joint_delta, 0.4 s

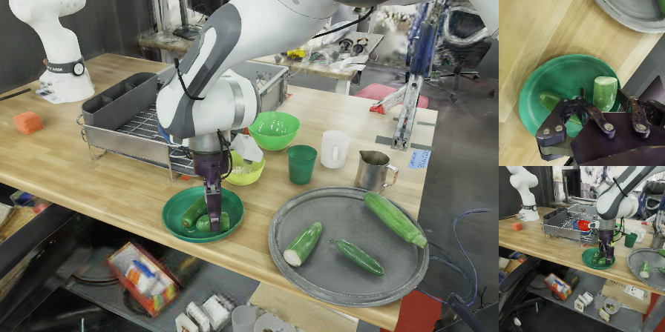R joints 11 46 5 -99 7 131 -66, 569 184 25, -26 8 -96, -93 26 27, 64. Camera -47 369 602, 76 -33 -56, -40 -92 0

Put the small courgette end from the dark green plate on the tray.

R512491491485512504512499
